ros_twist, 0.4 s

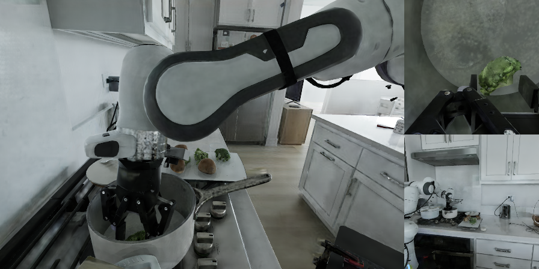R 487 454 86, -10 22 -97, -90 -43 -1, 53. Camera 225 584 408, 61 -71 -35, -75 -66 5

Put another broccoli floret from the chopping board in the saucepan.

twist: {linear: {x: 0.024, y: -0.087, z: 0.165}, angular: {x: -0.34, y: -0.15, z: -0.15}}
gripper: {position: 0.087}
